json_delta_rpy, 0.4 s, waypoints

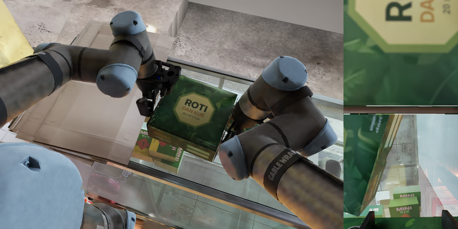R 398 -46 113, 2 20 -98, -100 9 0, 88. L 417 182 115, -1 -21 -98, -100 9 0, 87. Camera 5 -2 811, 49 17 -86, 32 -95 0

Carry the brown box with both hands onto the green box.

{"right": {"position": {"x": 7.2, "y": -27.4, "z": 1.0}, "rotation": {"roll": 0.5, "pitch": 0.0, "yaw": -2.5}}, "left": {"position": {"x": 19.4, "y": -30.5, "z": 0.5}, "rotation": {"roll": -0.5, "pitch": 0.1, "yaw": -2.9}, "grip": 1.00}}
